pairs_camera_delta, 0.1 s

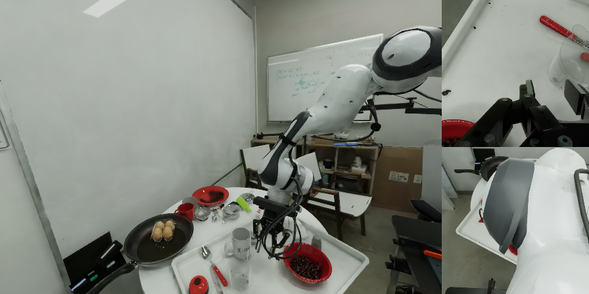R 152 367 615, -33 92 -23, -83 -16 54, 36. Camera 640, -6 -97 -24

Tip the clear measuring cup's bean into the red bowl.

position x=-21 y=-1 z=-2 rotation rx=-4.3 ry=-0.5 rz=+3.1 grip=-1
